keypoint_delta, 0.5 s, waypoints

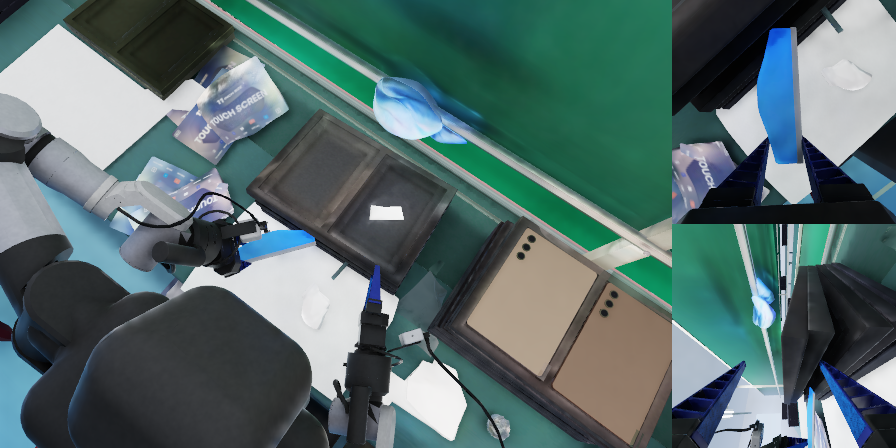R 81 897 161, 18 0 98, 0 100 0, 103. L -211 967 225, 39 92 10, 27 -1 -96, 47. Camera 1068, 0 96 29, 100 0 0

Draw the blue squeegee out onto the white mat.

R500509498499498500501498500 L478505501489501530519499446
